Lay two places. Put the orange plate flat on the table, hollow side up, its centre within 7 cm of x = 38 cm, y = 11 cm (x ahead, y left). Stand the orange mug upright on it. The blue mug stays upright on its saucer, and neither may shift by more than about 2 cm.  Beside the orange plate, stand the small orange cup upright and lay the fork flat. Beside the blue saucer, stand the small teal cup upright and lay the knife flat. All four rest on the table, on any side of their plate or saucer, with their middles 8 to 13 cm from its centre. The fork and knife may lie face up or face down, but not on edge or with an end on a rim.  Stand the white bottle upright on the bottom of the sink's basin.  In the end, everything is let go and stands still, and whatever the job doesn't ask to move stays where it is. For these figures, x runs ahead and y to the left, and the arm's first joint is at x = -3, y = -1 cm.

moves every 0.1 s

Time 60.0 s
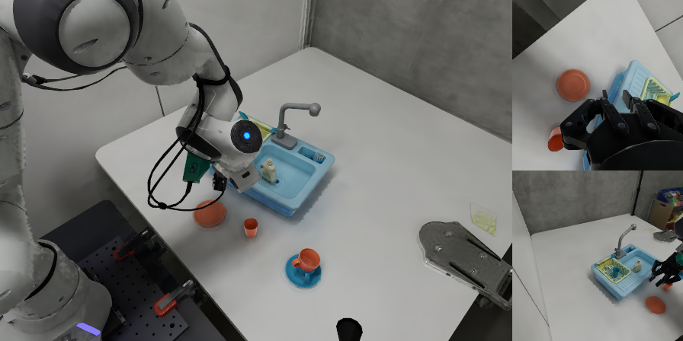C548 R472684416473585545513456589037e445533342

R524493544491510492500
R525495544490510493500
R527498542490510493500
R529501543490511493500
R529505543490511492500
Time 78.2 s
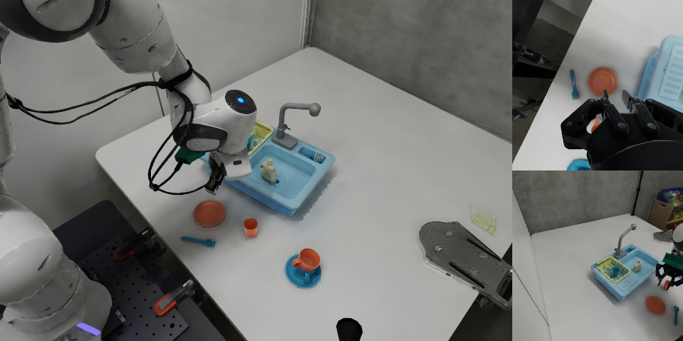C548 R471687404475596513534496594035e435532349

R511494534500504501500
R512496538500504501500
R514496545500505501500
R512500537500504501500
R512504539500504501500
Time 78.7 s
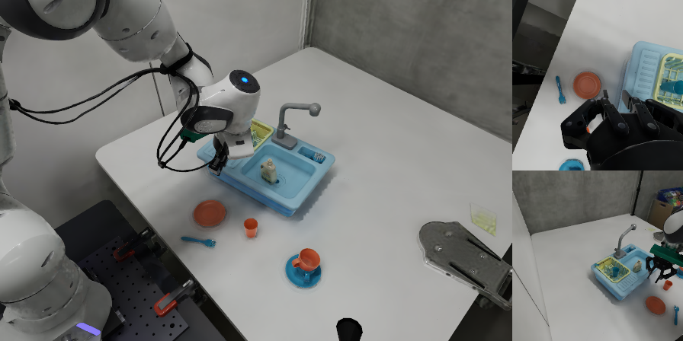C548 R473682417476596516540495592035e434533351

R513506541500504501500
R515506547500504501500
R513507538500503501500
R513508541500503501500
R513509543500504501500
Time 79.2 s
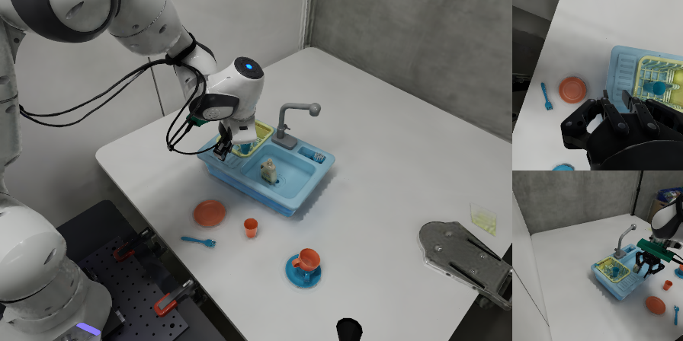C548 R476680430477595519545493589035e435536356

R514508549500505501500
R511509540500503501500
R512509541500503501500
R513509544500504501500
R514508549500505501500
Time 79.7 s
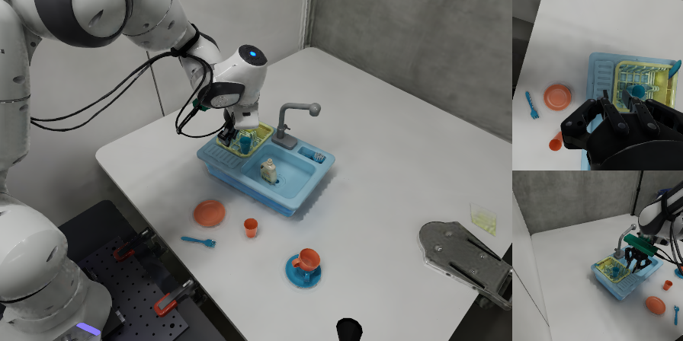C548 R479678444478595522550492586035e436541361

R512510540499503501500
R512511542499503501500
R513511544500504501500
R514510550500504500500
R512510540500503500500
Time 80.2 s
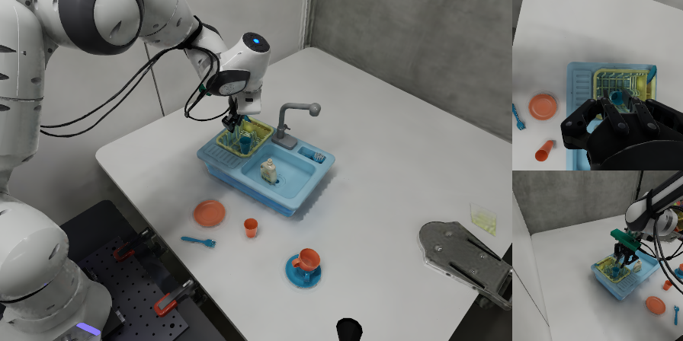C548 R482677459479595524555491583035e437547367

R512511542500503501500
R512511544500504501500
R514511547500504501500
R512512540500503500500
R511513537499503500500
